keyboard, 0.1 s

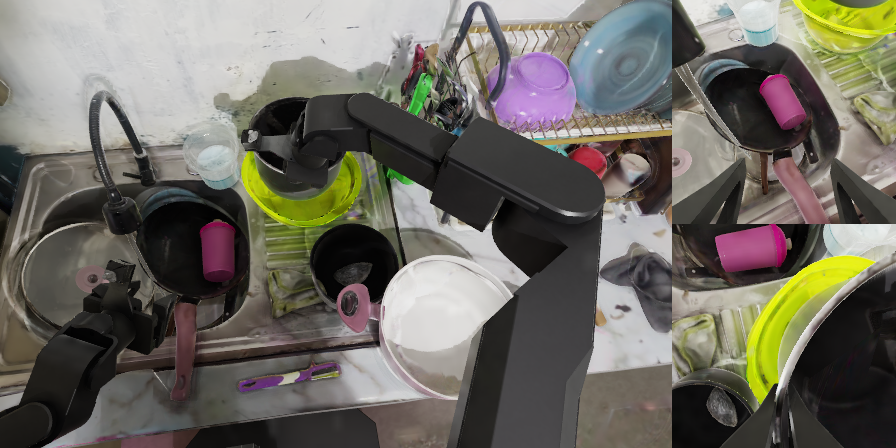R -29 641 408, -26 96 9, 4 -8 100, 6. L -243 669 202, 22 65 73, 96 1 -29, 60. Camera 823, 6 89 45, 100 -7 0

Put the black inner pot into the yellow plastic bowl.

R> f11 x6
